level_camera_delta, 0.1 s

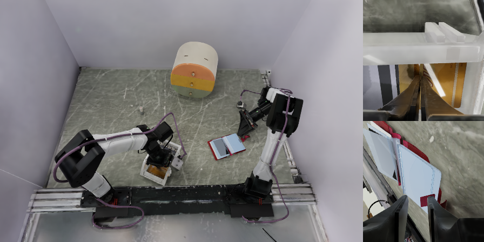R 330 903 477, -74 61 -29, 57 79 22, 24. L -57 907 302, 37 89 -26, -38 -11 -92, 0. Camera 938, 4 86 51, 100 -4 0

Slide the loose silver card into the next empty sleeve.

R500500500500500500501 L500498504502500500500
